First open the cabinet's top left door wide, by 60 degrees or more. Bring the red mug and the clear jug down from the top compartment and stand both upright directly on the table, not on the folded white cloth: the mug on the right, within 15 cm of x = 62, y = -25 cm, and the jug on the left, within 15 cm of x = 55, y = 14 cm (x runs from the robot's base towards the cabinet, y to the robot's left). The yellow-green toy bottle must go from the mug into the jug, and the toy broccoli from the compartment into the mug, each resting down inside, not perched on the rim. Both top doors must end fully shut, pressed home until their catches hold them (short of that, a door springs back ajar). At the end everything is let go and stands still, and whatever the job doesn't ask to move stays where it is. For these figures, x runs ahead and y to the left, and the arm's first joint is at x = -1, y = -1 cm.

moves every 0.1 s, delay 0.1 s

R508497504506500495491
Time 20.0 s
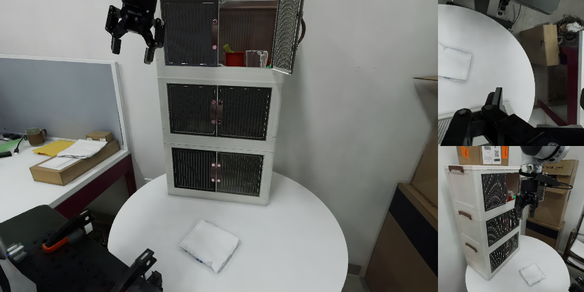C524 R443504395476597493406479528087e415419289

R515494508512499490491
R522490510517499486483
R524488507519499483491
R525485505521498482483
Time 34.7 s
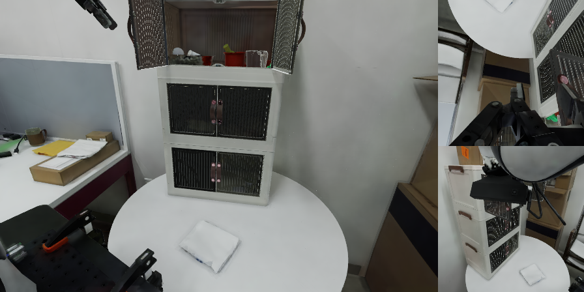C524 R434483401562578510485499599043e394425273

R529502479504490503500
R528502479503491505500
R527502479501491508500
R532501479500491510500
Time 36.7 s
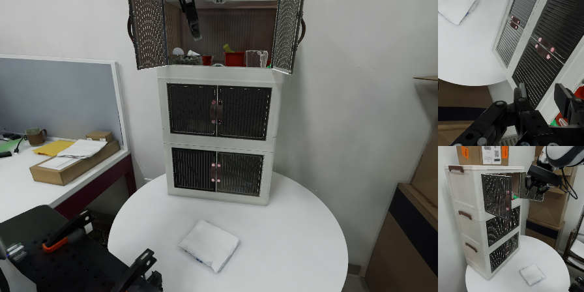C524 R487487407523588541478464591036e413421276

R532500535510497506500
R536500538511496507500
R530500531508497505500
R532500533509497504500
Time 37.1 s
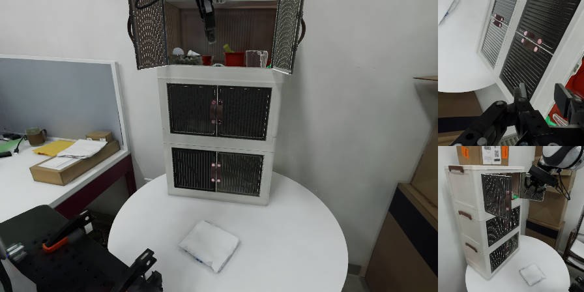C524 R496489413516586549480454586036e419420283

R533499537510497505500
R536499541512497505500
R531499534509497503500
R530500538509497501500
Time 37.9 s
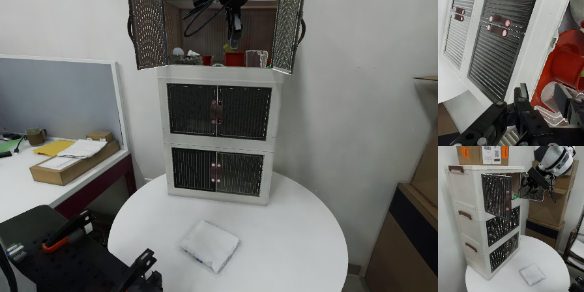C524 R509490429506576565483437575036e428420301

R516501549509498496500
R514500553510498495500
R512500545508499495500
R511500541507499495500
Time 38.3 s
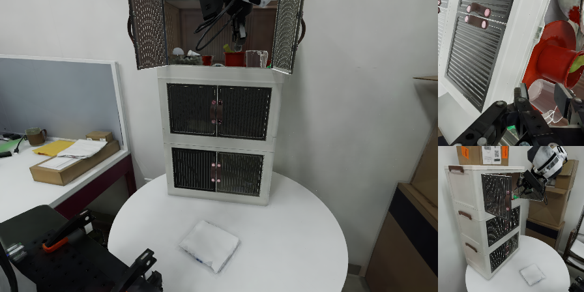C524 R512491440505570571482431570036e430423311

R509499537507499495500
R508497534507499495500
R508497530506500495500
R508497526505500495500
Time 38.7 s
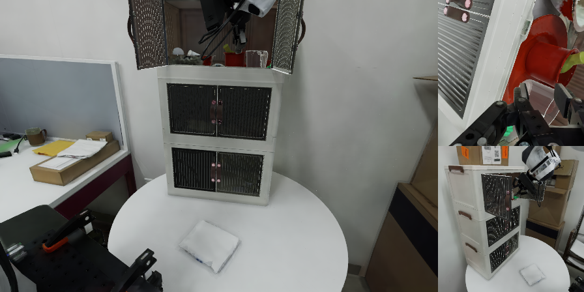C524 R514492450506565576479427565036e431425319

R507497523504500496500
R507497520504500496500
R507497518504500496500
R507497518504500496500
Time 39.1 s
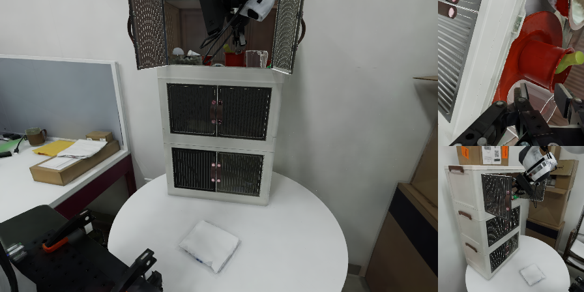C524 R514493454507563577478425563036e432426322

R507497517503500496500
R507497515503500497500
R506497512502500497500
R506497509502501497500
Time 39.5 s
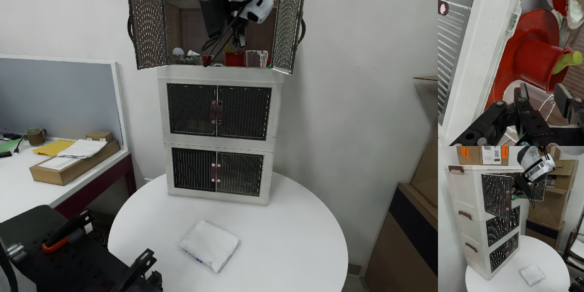C524 R514493457507562578477424561036e432427325

R506496508502501497500
R505496507502500497500
R505496507
R504497506
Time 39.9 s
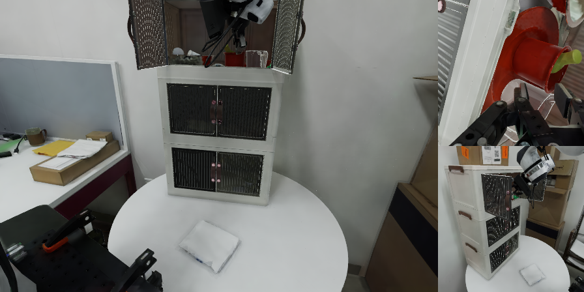C524 R515492458508561579476424561036e432428325

R503499504
R502500502
hold
hold
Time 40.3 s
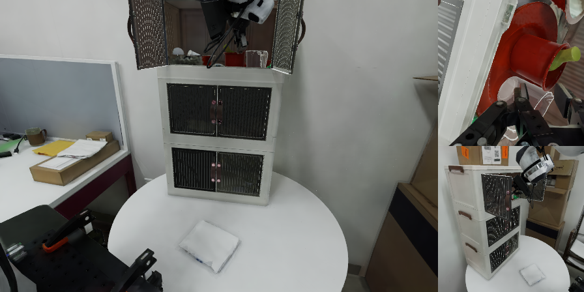C524 R516492459509560579475424560036e432428326

hold
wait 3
R501503512501499500500
R503506524502498500500
R505510535502496500500
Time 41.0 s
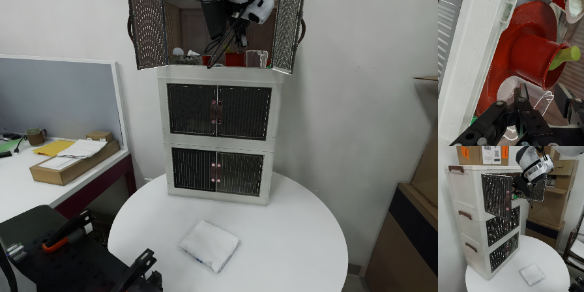C524 R516492461509559580475423559036e433429328

R507513539502496500500
R507512532501496500500
R507513527499496500500
R505512523496495501500
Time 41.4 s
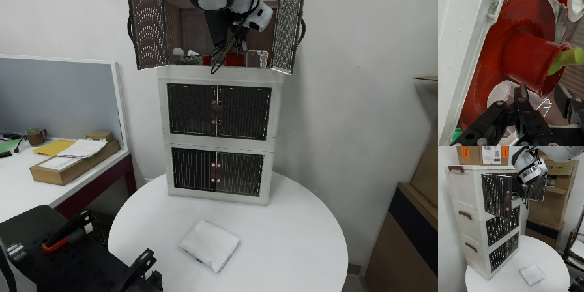C524 R517496469508558581473423558036e435434335

R503509518496496501500
R503510514494496502500
R503511511493497502500
R503511509492497502500
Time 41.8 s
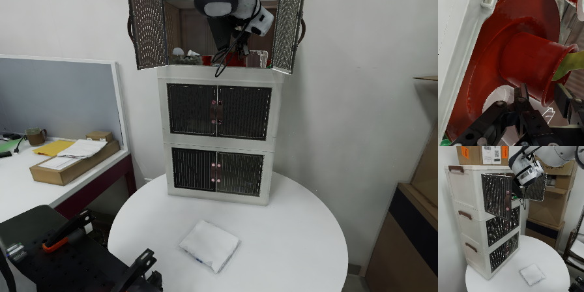C524 R518498474505560580471424558036e437437339

R503510506493498502500
R502507503494499502500
R501504501495499502500
R500502499496499502489
